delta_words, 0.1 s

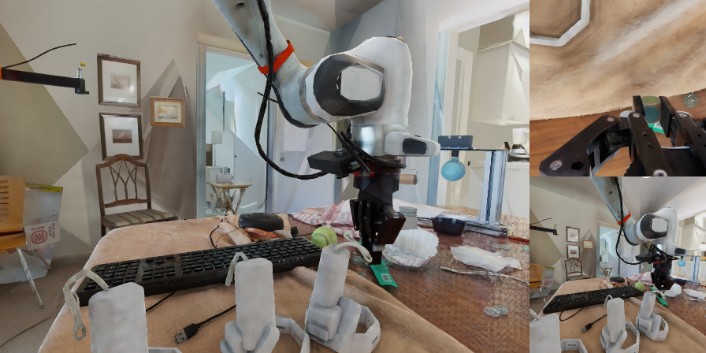R 187 172 470, 2 100 2, -15 -2 99, 20. Camera 246, 0 9 100, 100 -2 0

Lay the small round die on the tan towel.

R left 8 up 6 near 5 tipnear 1 tipleft 1 close 20
